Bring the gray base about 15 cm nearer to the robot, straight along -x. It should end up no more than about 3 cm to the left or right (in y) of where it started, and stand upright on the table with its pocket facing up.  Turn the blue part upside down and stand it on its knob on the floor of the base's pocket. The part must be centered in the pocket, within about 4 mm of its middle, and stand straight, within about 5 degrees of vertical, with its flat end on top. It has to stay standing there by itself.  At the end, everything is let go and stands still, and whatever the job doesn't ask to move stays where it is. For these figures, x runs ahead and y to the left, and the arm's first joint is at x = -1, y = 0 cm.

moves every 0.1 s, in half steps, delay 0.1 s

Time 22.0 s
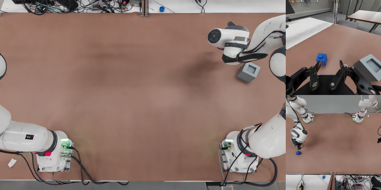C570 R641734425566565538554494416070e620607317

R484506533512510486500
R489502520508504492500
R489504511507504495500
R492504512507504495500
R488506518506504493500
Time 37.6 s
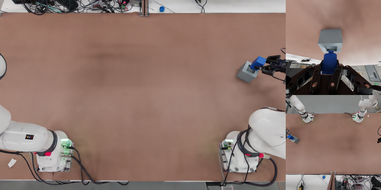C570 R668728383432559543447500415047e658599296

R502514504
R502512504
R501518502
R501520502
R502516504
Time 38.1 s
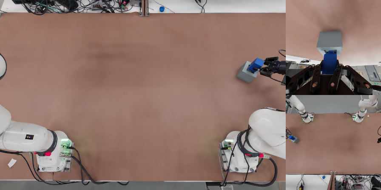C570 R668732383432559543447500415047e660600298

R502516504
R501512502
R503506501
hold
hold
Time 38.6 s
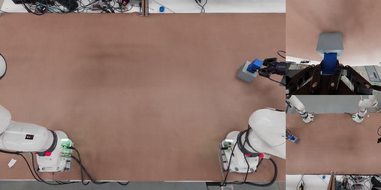C570 R668734383432559543447500415047e661601299

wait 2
R500502500500500500540
R500500500500500500540
R500500500500500500540
R500500500500500500532
R500500500500500500522
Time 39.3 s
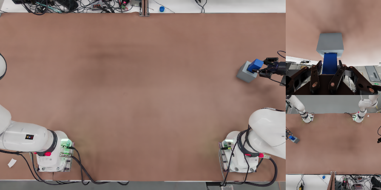C570 R668734383432559543447500415069e661601299

R500500500500500500513
R522480486
R545462472
R552438465
R543434469
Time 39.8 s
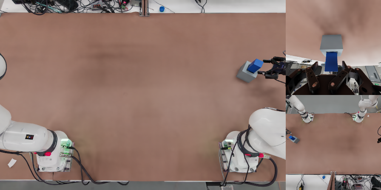C570 R674729380432559544446501416086e660600296

R524428481
R518420486
R507450491
R501486493
R497512497
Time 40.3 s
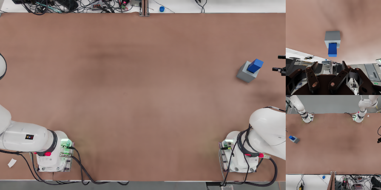C570 R680713376432559543446501416086e655595288

R500504500
R501496502
hold
hold
hold
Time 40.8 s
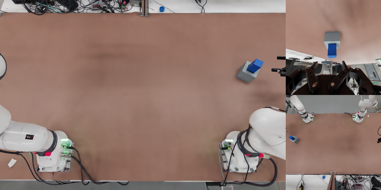C570 R680714376432559543447500415086e655596288

hold
hold
hold
hold
hold
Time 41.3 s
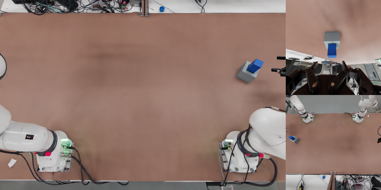C570 R680714376432559543447500415086e655596288

hold
hold
hold
hold
hold
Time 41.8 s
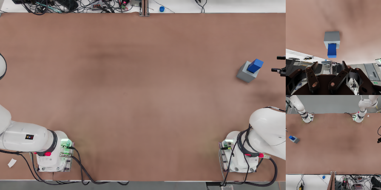C570 R680714376432559543447500415086e655596288

done
